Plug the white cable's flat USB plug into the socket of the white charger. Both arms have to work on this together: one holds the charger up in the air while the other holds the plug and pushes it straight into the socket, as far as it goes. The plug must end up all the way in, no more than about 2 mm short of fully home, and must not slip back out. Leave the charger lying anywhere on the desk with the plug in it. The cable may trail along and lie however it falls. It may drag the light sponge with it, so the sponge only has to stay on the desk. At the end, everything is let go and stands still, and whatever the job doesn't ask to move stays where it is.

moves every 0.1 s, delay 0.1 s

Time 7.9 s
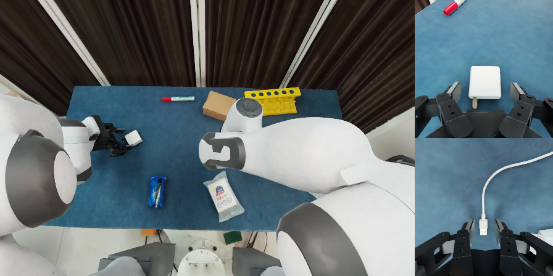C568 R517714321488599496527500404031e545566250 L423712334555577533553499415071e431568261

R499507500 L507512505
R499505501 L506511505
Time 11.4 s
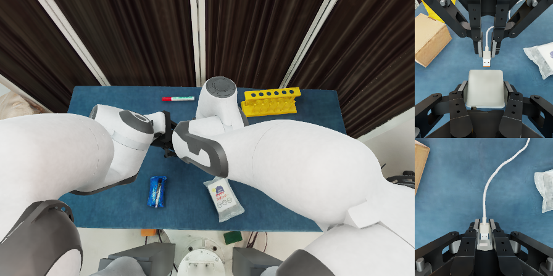C568 R497695325487599499511500401013e542561241 L481696323564576507511500401048e441559244

R498500500500501499490
R496501500
R494501500
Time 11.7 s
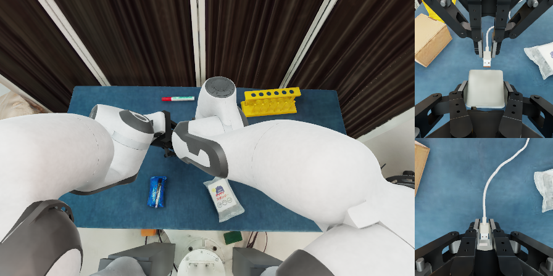C568 R496695325488599499510500401013e541561241 L481696324564576507511500401048e441559245

R495500501
R497500501
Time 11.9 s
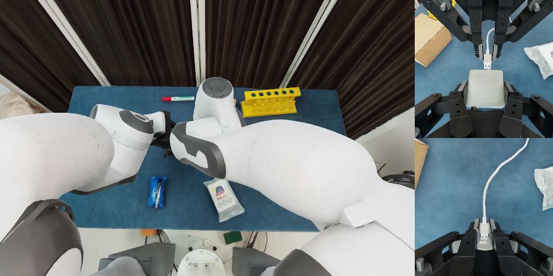C568 R495695325488599499510500401013e541562241 L481696324564576507511500401048e441559245

R497500500
R497500500
